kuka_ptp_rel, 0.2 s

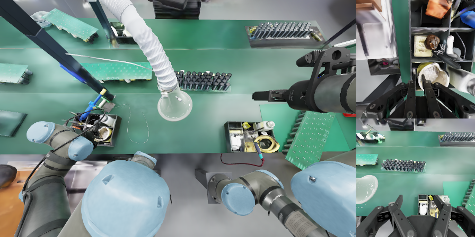R joints -72 -54 -111 -78 83 15, 374 -310 431, 50 1 -87, 1 -100 0, 88. L joints -26 -76 -139 -55 87 -23, 273 474 90, 7 0 -100, 100 -6 7, 19. Camera 163 10 789, 33 -1 -94, -1 -100 1

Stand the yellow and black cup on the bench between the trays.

L: PTP_REL {A1 0.06, A2 -0.17, A3 -0.08, A4 0.23, A5 0.00, A6 0.05}
L: GRIP(17.8)
